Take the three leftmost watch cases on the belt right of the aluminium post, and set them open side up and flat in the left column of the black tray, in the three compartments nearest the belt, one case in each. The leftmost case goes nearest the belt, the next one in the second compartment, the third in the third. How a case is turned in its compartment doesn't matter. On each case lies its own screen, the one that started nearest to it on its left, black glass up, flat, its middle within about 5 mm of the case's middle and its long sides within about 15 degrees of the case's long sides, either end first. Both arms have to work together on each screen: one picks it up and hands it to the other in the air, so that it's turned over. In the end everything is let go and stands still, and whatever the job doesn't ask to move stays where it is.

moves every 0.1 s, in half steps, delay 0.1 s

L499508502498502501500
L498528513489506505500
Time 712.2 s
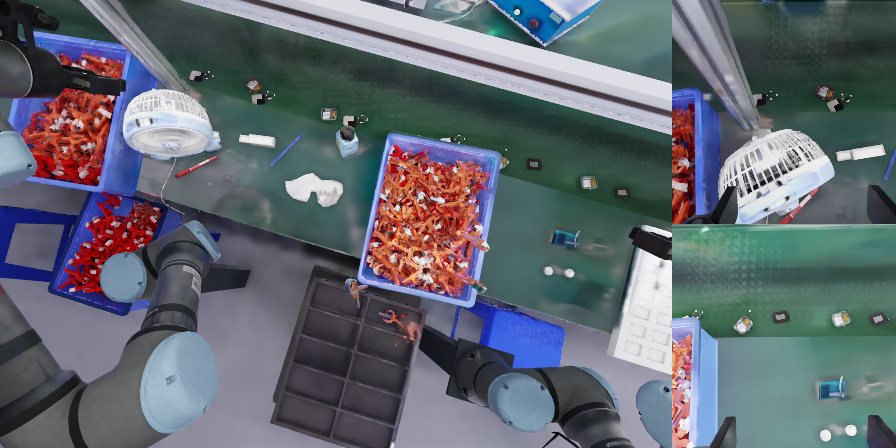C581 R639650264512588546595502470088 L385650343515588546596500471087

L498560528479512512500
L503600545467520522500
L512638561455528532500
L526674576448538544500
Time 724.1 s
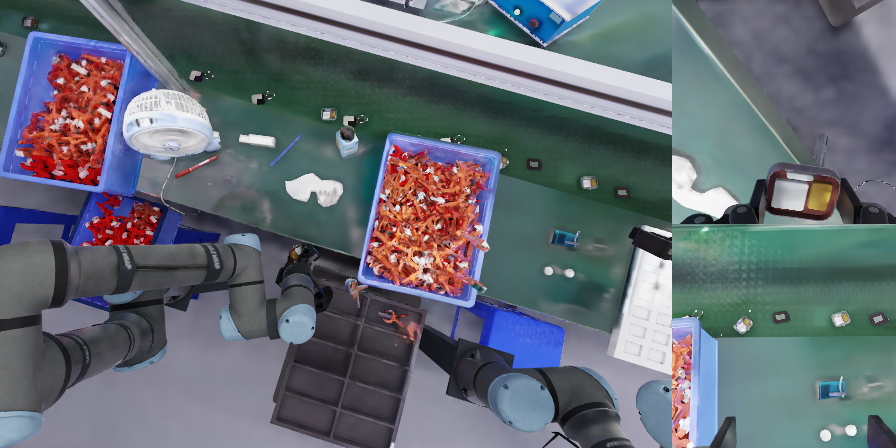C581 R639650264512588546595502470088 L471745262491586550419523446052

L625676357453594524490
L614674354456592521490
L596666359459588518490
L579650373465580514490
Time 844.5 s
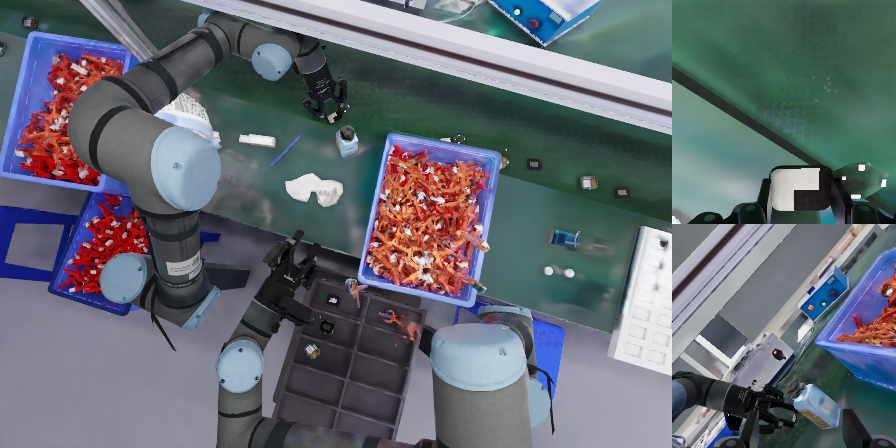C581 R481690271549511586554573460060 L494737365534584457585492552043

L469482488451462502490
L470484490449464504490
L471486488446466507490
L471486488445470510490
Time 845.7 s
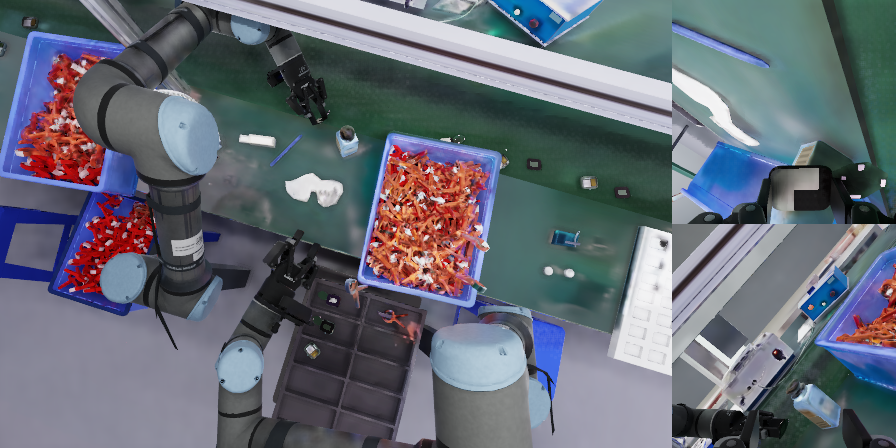C581 R481690271549511586554573460060 L484731360544552427562542567043

L477474480444494521490
L477470480442496521490
L483476484454498515490
L488484489470498511490
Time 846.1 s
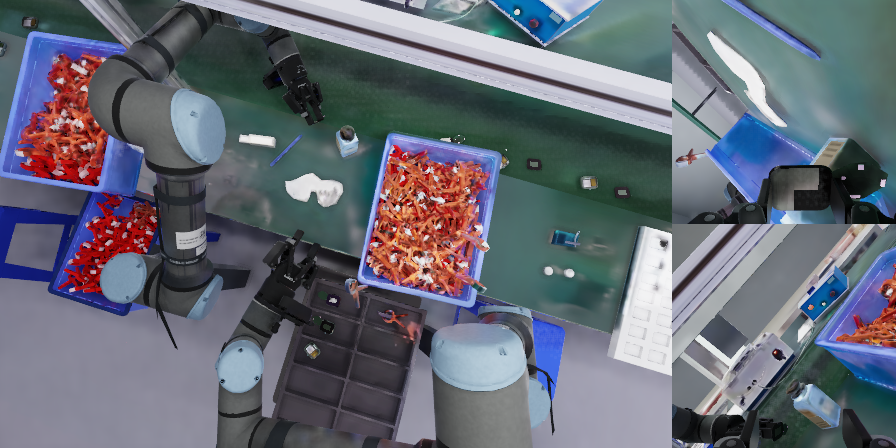C581 R481690271549511586554573460060 L481728358542538417556561556043

L494492495483500505490
L498498499490500503490
hold
hold
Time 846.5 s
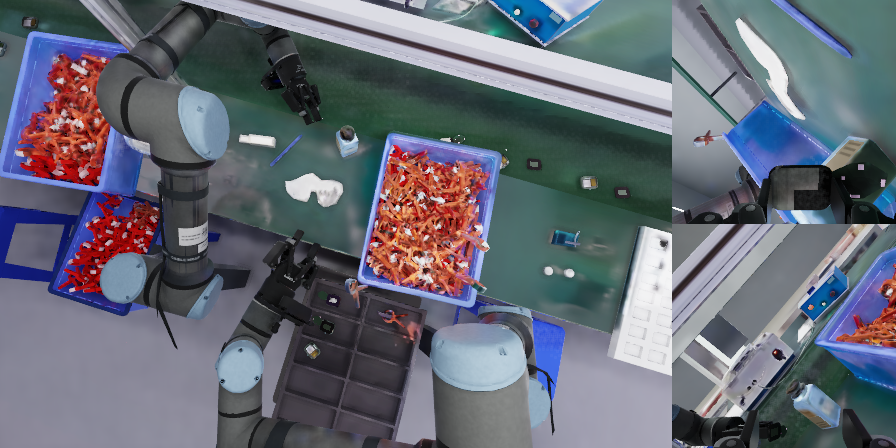C581 R481690271549511586554573460060 L480726357541532415554567551043

hold
hold
L500500494499500502490
L503496476490500509490
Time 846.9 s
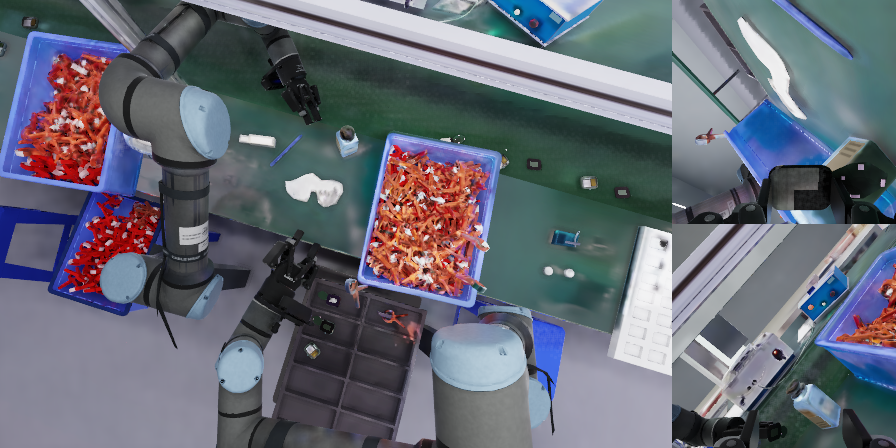C581 R481690271549511586554573460060 L480727357541532414554567551043

L510490447479500521490
L515482410466500535490
L520474375452502549490
L522460346442504565490
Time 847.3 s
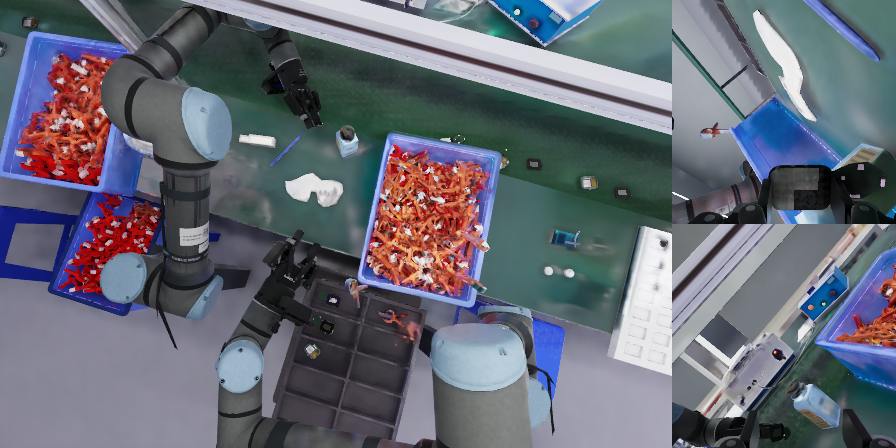C581 R481690271549511586554573460060 L481726350538527412547577543043

L520450319431506578490
L519438301424510591490
L515428287419514601490
L509418283417520610490
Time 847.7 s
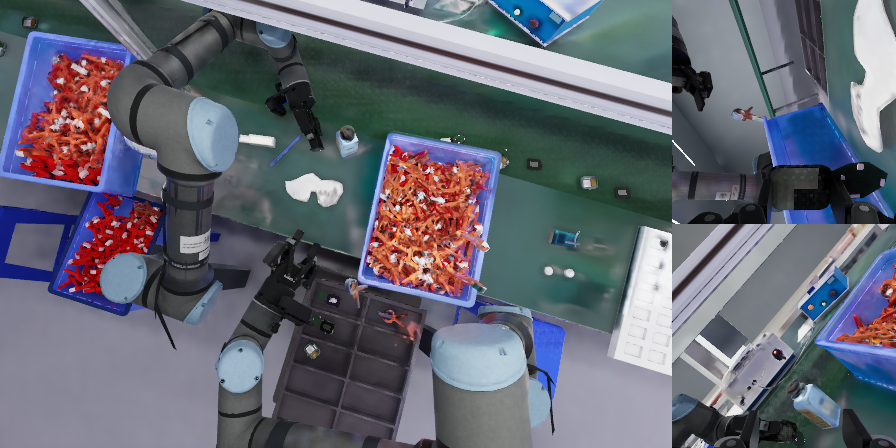C581 R481690271549511586554573460060 L484720329530510405518597516043

L504412284419526613490
L499406290420532617490
L494404302423536616490
L492404317429540613490
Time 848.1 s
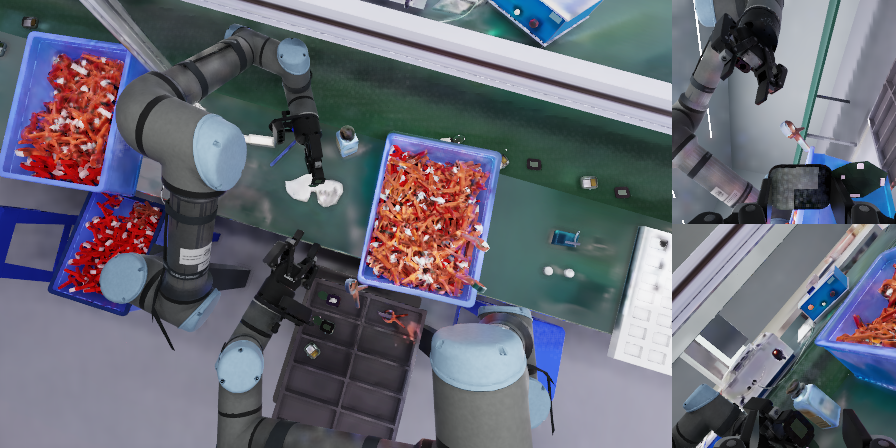C581 R481690271549511586554573460060 L484710303520488403471594482043

L489406334435540606490
L489414355445540595490
L489424378453536582490
L490438403461532568490
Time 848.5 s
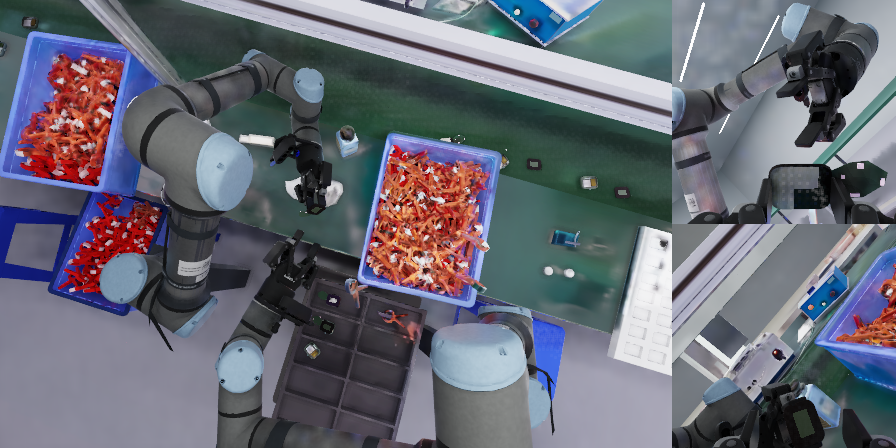C581 R481690271549511586554573460060 L483699284513469406431566469043

L492454429473524550490
L493468454482516532490
L496480472491510519490
L497488484496506509490
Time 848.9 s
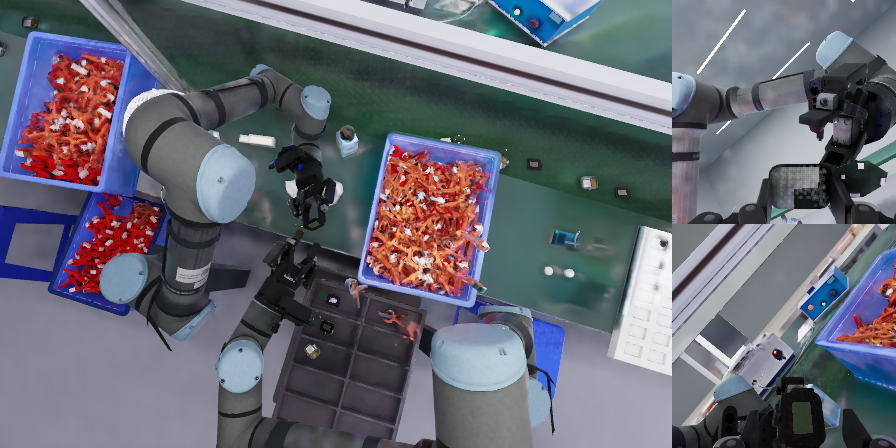C581 R481690271549511586554573460060 L482694277512461409417547469043

L497494490
L498496492
L498496494
L498498494
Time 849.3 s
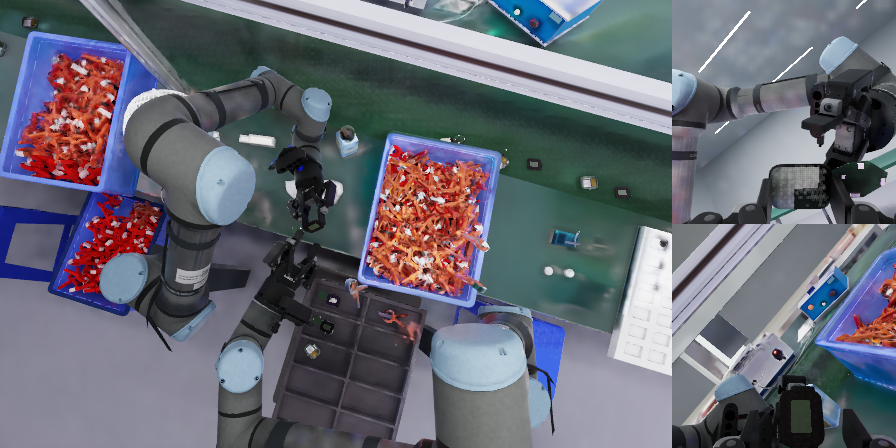C581 R481690271549511586554573460060 L482694276511460409416545470043

L499498496
hold
hold
hold
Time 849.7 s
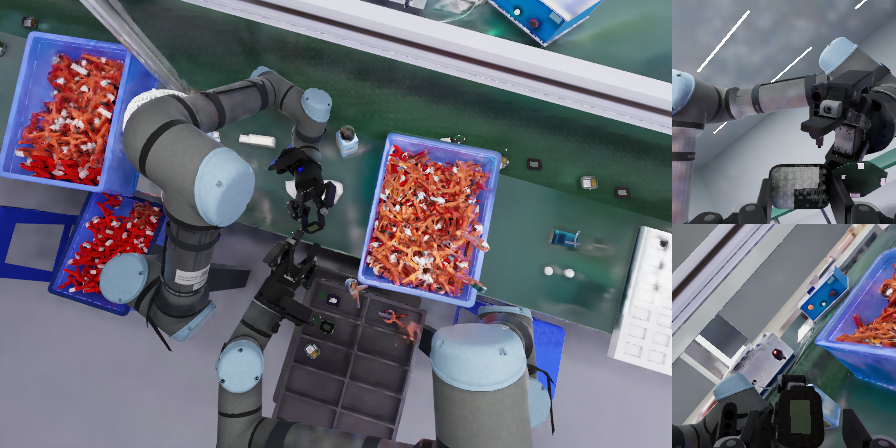C581 R481690271549511586554573460060 L482693275511461409416545471043

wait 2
R504500505500500500488
R507502510501500502488
R510502514501500502488
R513502517
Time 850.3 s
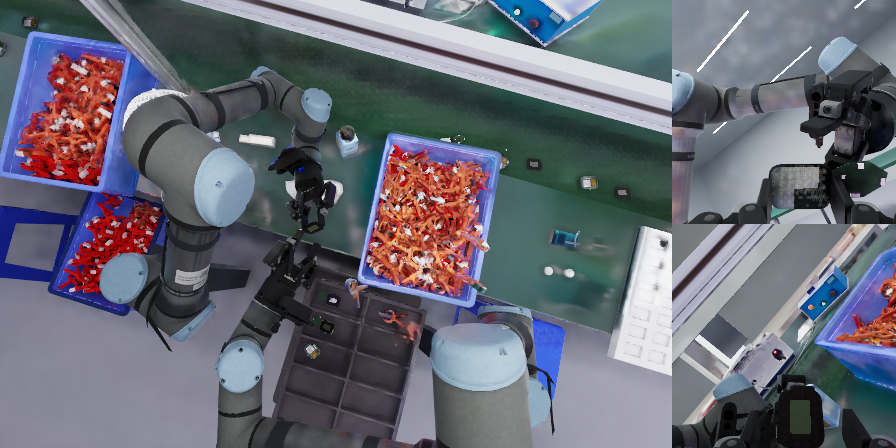C581 R481691271549511586554574460049 L482693275511461409416545471043

R513500517
R511500518
R511500516501502502500
R510500514
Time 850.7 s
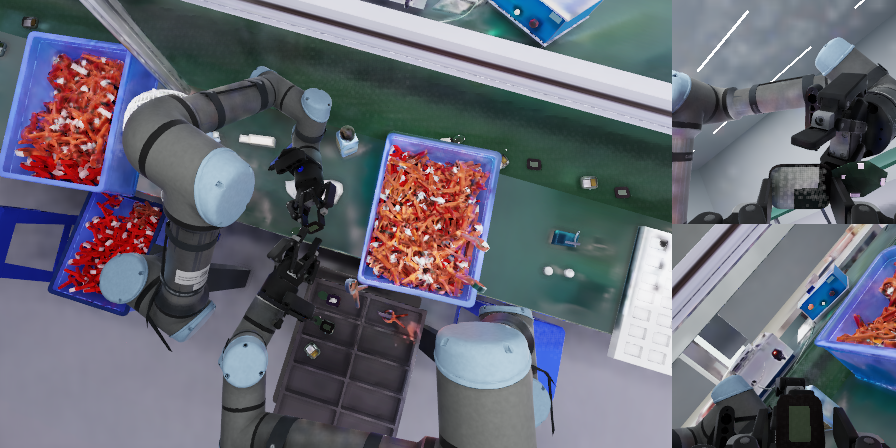C581 R483691273549512586554574460048 L482693275511461409416546471043

R510500512
R507500510
R507500510
R507500510
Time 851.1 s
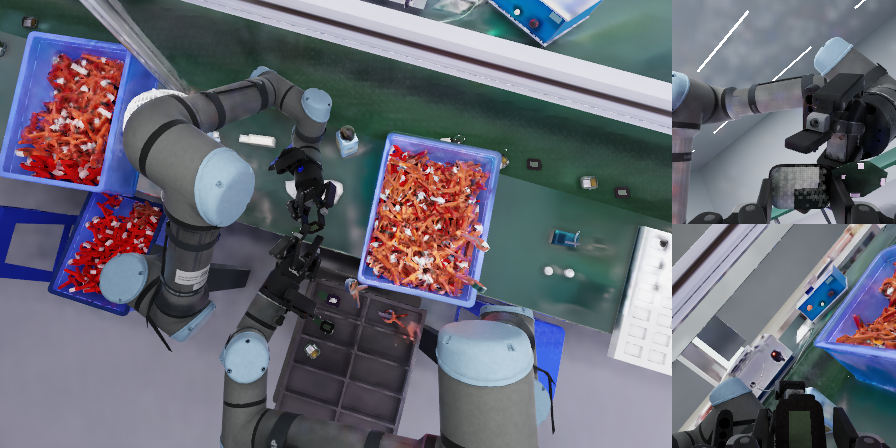C581 R484691274549512586553574459048 L482693275511461409416545470043

R507500508
R505500509
R505500509
R505500509
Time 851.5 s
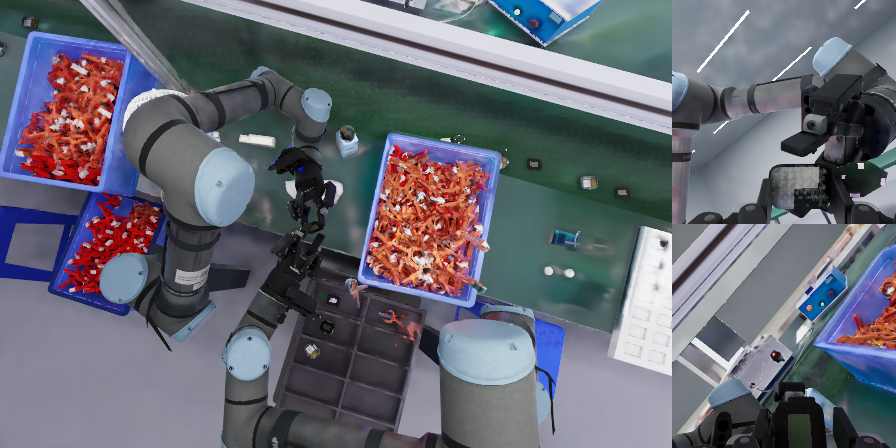C581 R484691275550512586553574459048 L482693275511461409416545470043

R505500509
R505498509
R504498507
R506498507
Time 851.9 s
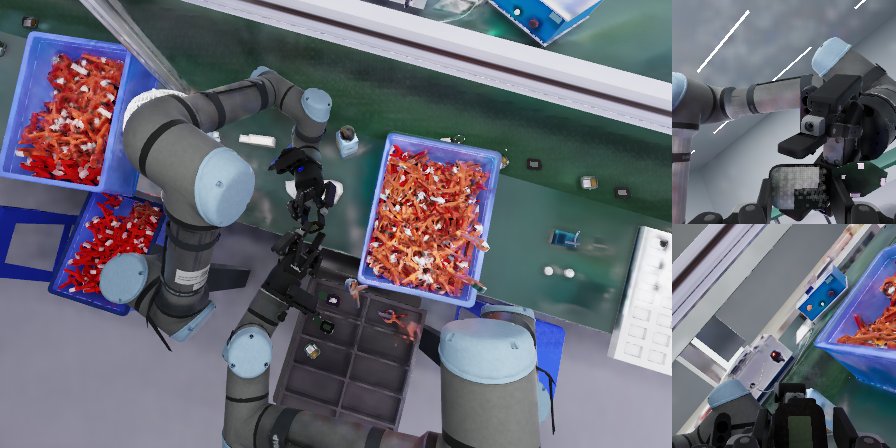C581 R485691276550512586553574459048 L482693275511461409416545470043

R506500507
R507500508
R504500507
R504498505
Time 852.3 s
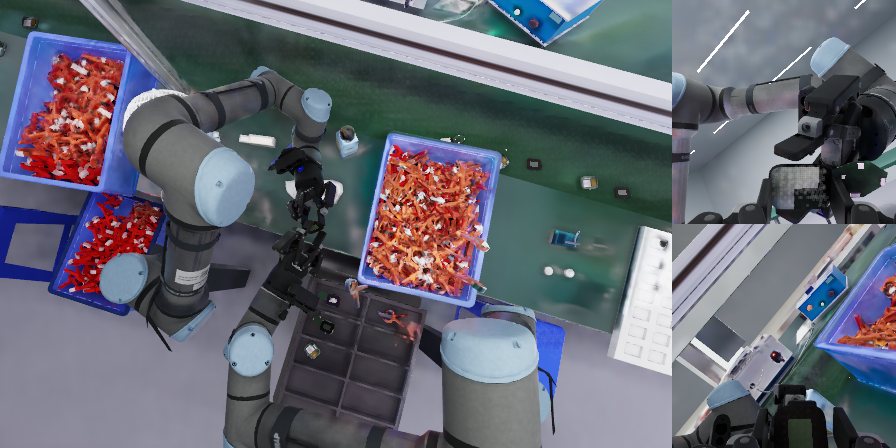C581 R485692277550512586553574459048 L482693275511461409416545470043

R503498503
hold
hold
R501498502501500502460
R501498502501500502460
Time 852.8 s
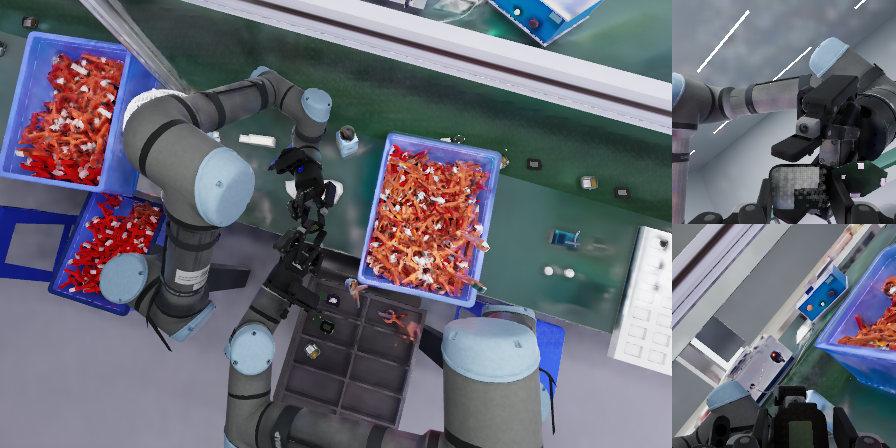C581 R485691277549512586553574459048 L482693275511461409416545470043

R500500500500500500460
hold
R498500501500498500465
R498500501500498500465
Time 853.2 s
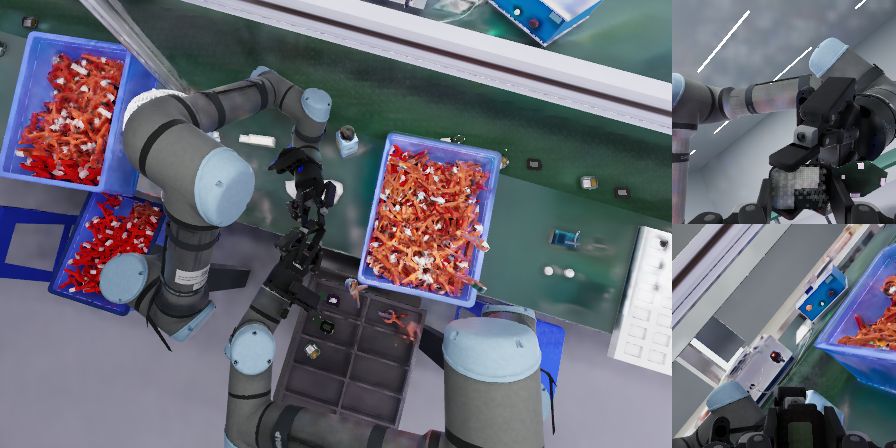C581 R486691277550512586553575459035 L482693275511461409416545470043

R498500501500498500465
hold
hold
hold
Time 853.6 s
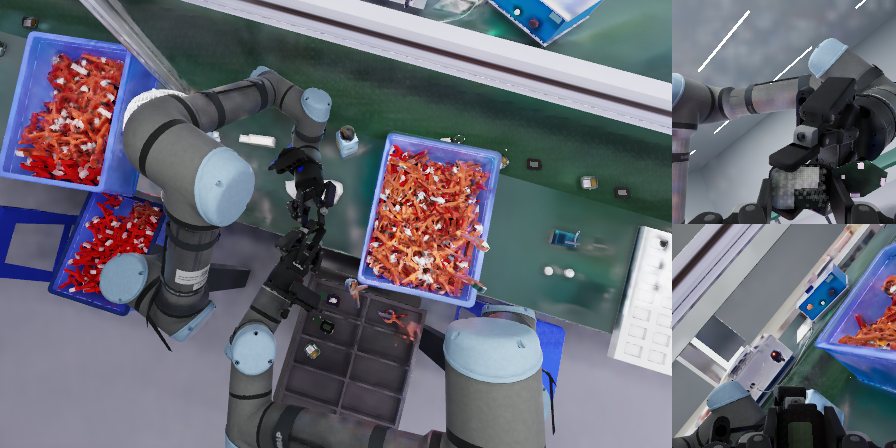C581 R486691277549512586553575460035 L482693275511461409416545470043

hold
R498498501500500500514
R499498498500500500513
R499498498500500500513
R499498498500500500513
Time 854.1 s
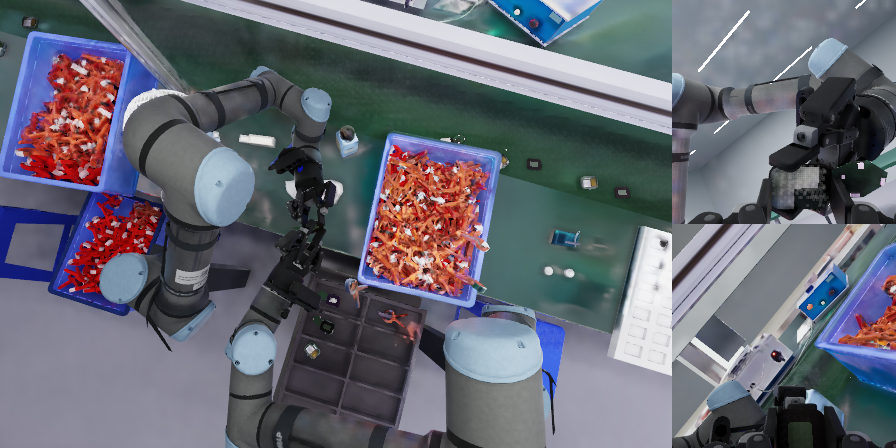C581 R486691277549512586553575460040 L482693275511461409416545470043

R499500498500500500508
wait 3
R498500501
R499502502
R499502502
R499504504
R499504504
R500504506
R499504504
R499504504
R499504504
R499504504
R501504502
hold
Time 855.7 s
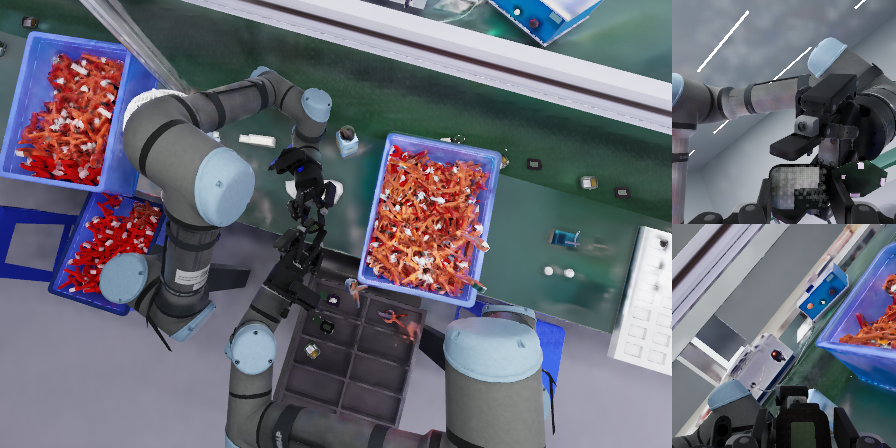C581 R485692278549512586553575460049 L482693275511461409416545470043

hold
hold
R500500500500500500460
R500500500500500500460
R500500500500500500460
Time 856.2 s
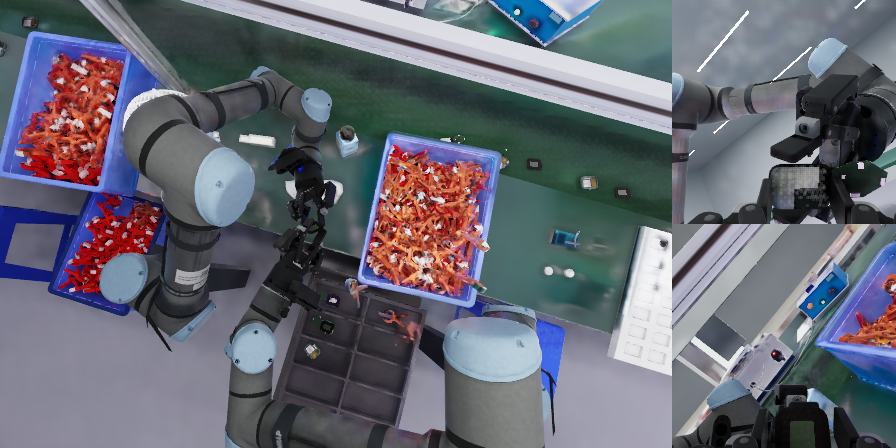C581 R485692278549512586553575460048 L482693275511461409416545470043

hold
R500498500500500500464
R500498500500500500464
R500498500500500500464
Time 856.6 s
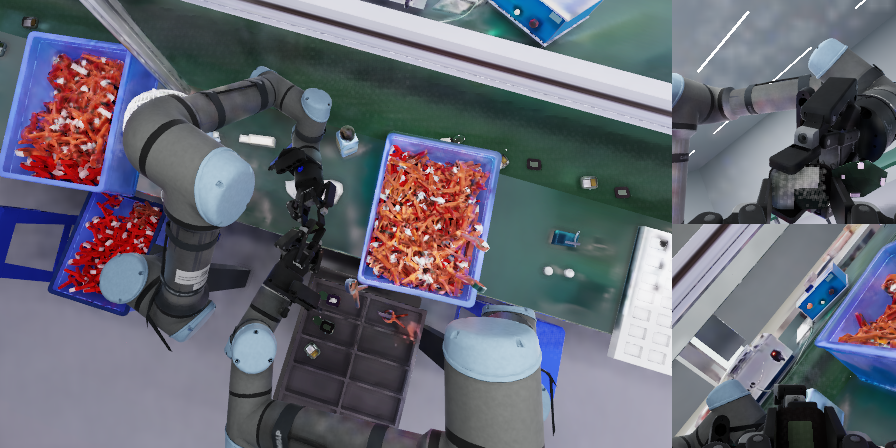C581 R485692278549512586553575460036 L482693275511461409416545470043

hold
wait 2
L500500500500500500524
L500500500500500500524
L500500500500500500524
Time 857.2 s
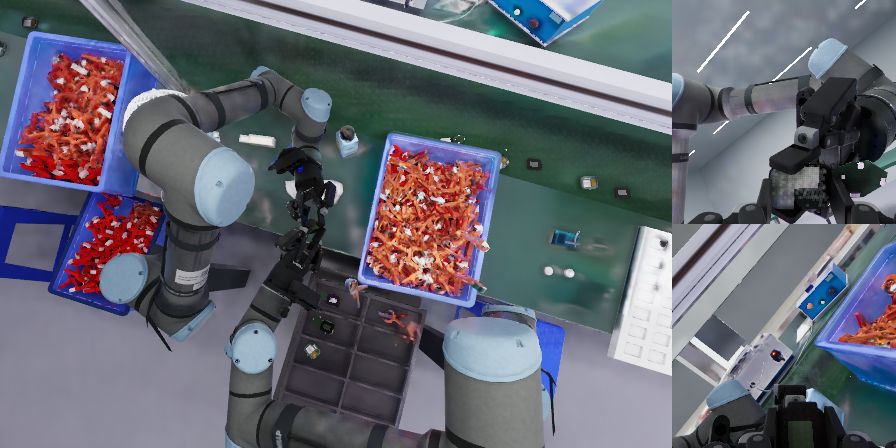C581 R485692278549512586553575460036 L482693275511461409416545470043

L500500500500500500524
L498482521500500500523
L496464543500500500507
L496464543
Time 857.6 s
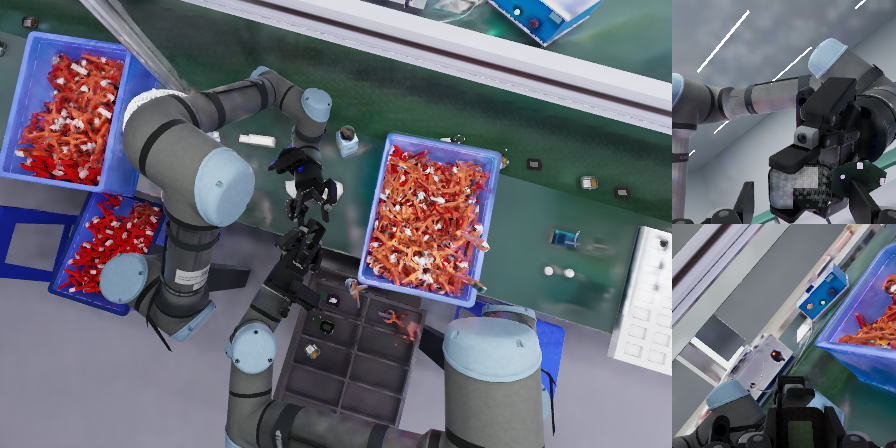C581 R485692278549512586553575460036 L482693276511461409416545470067

L496470537
L497480524
L498490513
L500494506
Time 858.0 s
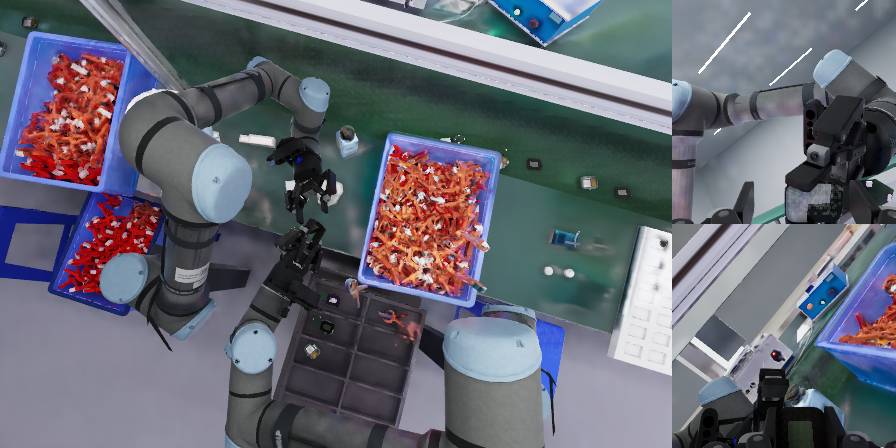C581 R485692278549512586553575460036 L482689281511461409416545470067

hold
hold
L501504496
L501504496
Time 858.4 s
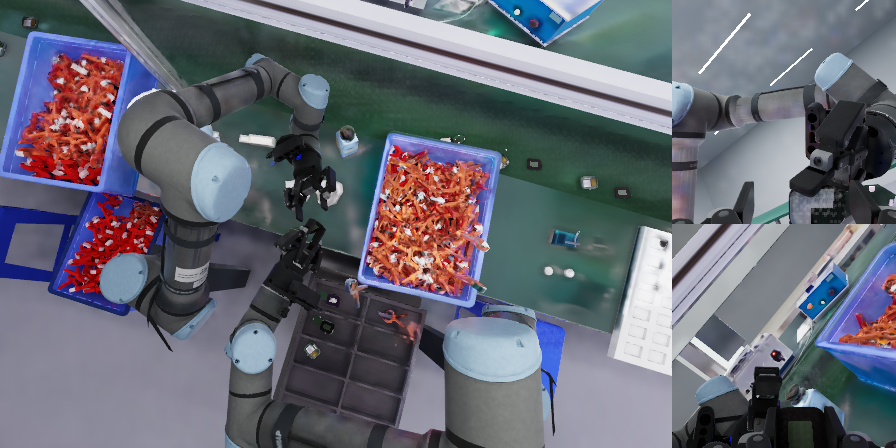C581 R485692278549512586553575460036 L481688281511461409416545470067

L501504496
L501504496
L499504496
L499502498
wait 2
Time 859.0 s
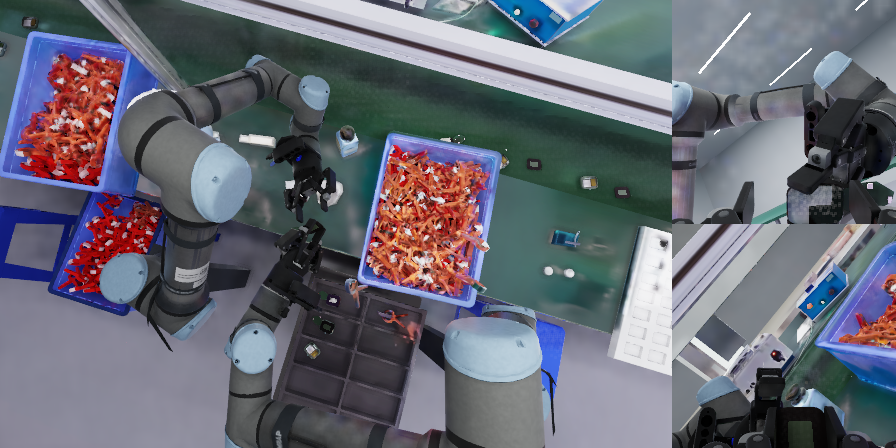C581 R485692278549512586552575459036 L481689281511461409416545470067

R504504499
R510518493499508502490
R520538484496516507490
R533564470494526514490
R543594454491536519490
R552624437487546527490
R557650419484556532490
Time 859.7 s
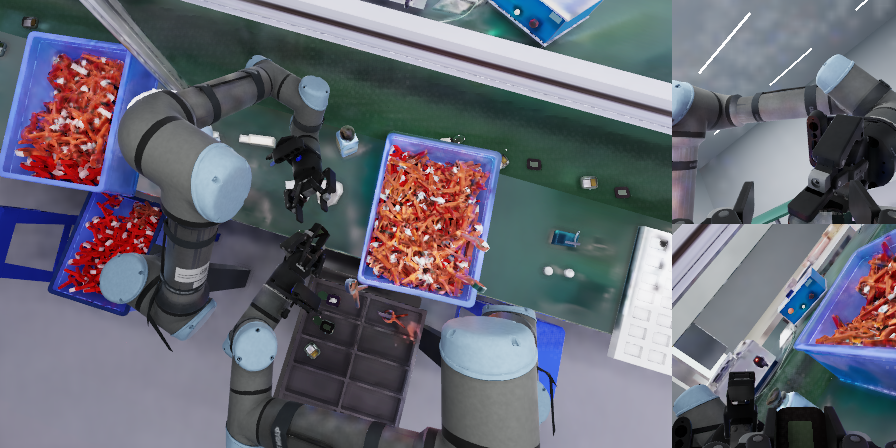C581 R490699274558518580542577452036 L481689281511461409416545470067

R556676398480564537490
R548698380474570541490
R536716360469574544490
R523670387475556534490
